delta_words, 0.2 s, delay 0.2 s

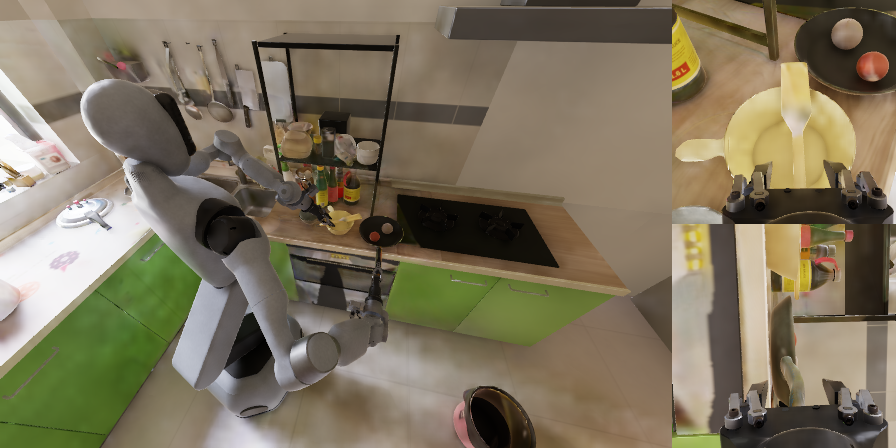R 184 826 609, 21 -4 98, -1 -100 -3, 60. L -20 797 841, 60 78 20, 32 0 -95, 56. Camera 861, 0 69 72, 100 0 0

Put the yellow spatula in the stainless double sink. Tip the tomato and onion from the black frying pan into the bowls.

R right 2 away 6 tipaway 0 open 1 L right 1 down 1 tipaway 0 open 1
